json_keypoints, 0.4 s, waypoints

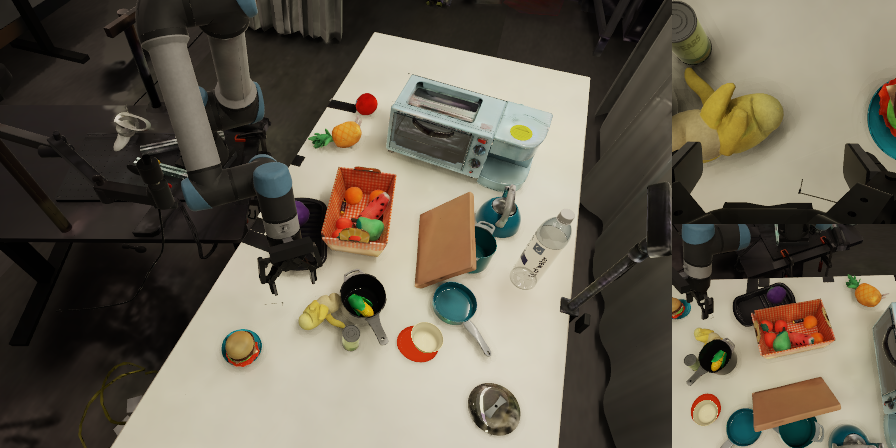R 492 -350 141, 25 -32 -92, -73 -68 4, 85. Camera 773 -769 1056, -23 55 -80, 92 38 0
{"arm": {"points": [461.7, -312.4, 250.4, 529.9, -314.8, 138.7, 453.3, -386.0, 142.4]}}

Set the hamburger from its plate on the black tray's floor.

{"arm": {"points": [364.2, -416.8, 227.5, 438.7, -441.1, 122.6, 349.4, -496.1, 124.3]}}
